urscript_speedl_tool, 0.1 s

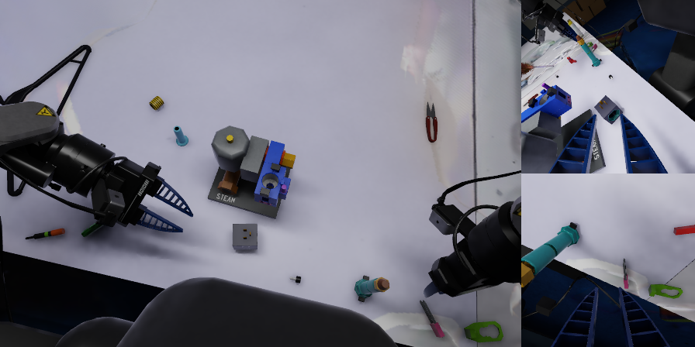R 311 661 35, -14 96 -25, 96 19 20, 25. L -143 629 161, 82 42 -39, -55 42 -72, 30. Camera 776, 0 93 37, 100 0 0

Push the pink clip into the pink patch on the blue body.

speedl(in_tool([-0.065, 0.055, 0.064, -0.32, -0.10, -0.18]), a=5) # right
rq_move(192) # right
speedl(in_tool([-0.010, 0.034, -0.042, 0.33, 0.02, -0.08]), a=5) # left
rq_move(179) # left
